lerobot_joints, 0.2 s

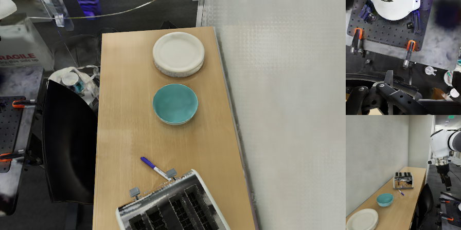R joints 13 -38 13 -157 9 101 6, 215 118 334, -30 -11 -95, -21 98 -5, 88. Camera 701 -424 926, 3 45 -89, 100 -6 0
{"j1.pos": 13.1, "j2.pos": -38.3, "j3.pos": 12.7, "j4.pos": -157.4, "j5.pos": 8.7, "j6.pos": 101.3, "j7.pos": 6.1, "grip.pos": 99}

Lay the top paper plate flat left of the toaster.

{"j1.pos": 13.2, "j2.pos": -37.1, "j3.pos": 12.8, "j4.pos": -156.9, "j5.pos": 8.4, "j6.pos": 102.1, "j7.pos": 5.5, "grip.pos": 91}
